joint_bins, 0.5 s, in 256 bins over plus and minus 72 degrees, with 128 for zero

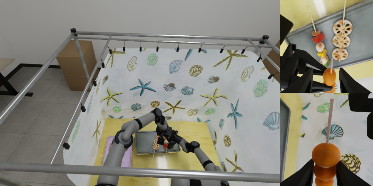R joints -26 57 -41 -86 -35 -47 16, 483 -167 211, 51 85 -10, 28 -6 96, 29. L joints -91 -8 -87 -48 -13 -57 -53, 425 -145 264, -2 -9 -100, 27 96 -9, 34. Camera -65 16 1212, 69 2 -72, 6 -100 2

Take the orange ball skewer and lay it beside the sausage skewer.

128 128 128 128 128 128 128 51 133 128 125 127 120 131 134 69
